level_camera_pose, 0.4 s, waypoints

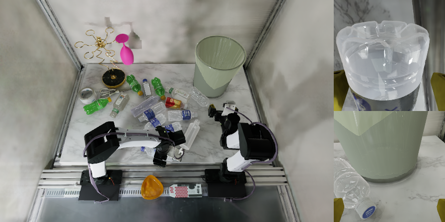R 310 863 527, 1 23 97, 100 6 -2, 93. L -10 937 274, 2 100 1, -27 1 -96, 86. Camera 965, 1 87 50, 100 -1 0
R577716382501523597600506498093 L498734319502600501473501404086

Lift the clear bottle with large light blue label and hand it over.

L498734319503600501473502404086
